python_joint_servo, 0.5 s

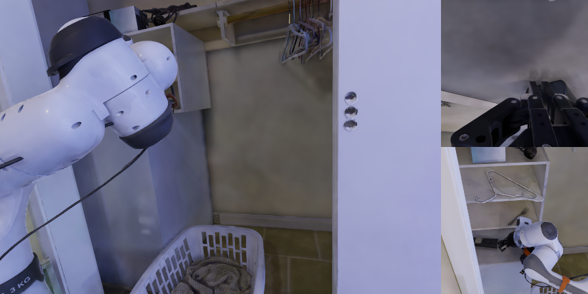R joints 122 -72 -67 -127 -64 127 3, 462 376 827, 19 66 -72, -95 30 2, 9. Camera 63 -589 835, 69 69 -20, 69 -72 -10
arm.servo_j([2.132, -1.264, -1.173, -2.216, -1.111, 2.224, 0.055])
arm.gripper.move(0.009)

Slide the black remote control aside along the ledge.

arm.servo_j([2.278, -1.154, -1.226, -2.164, -1.175, 2.308, 0.191])
arm.gripper.move(0.008)
